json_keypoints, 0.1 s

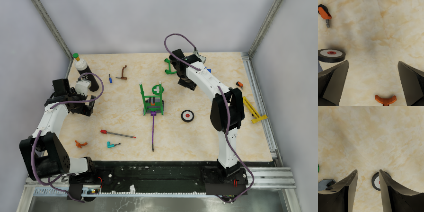R 415 -169 133, 41 -35 -84, -55 -83 8, 36. L 314 371 103, 57 -5 -82, -29 -95 -14, 87. Camera -158 -46 946, 49 4 -87, 1 -100 -4
{"right": {"points": [365.9, -127.4, 234.1, 430.8, -145.8, 130.9, 399.8, -192.7, 135.2]}, "left": {"points": [246.4, 377.0, 202.0, 298.7, 319.8, 95.8, 330.0, 421.5, 110.8]}}

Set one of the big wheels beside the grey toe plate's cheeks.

{"right": {"points": [365.8, -127.4, 234.0, 430.9, -145.7, 131.0, 399.8, -192.7, 135.1]}, "left": {"points": [248.2, 420.9, 194.8, 310.8, 352.7, 101.3, 356.6, 447.6, 125.2]}}
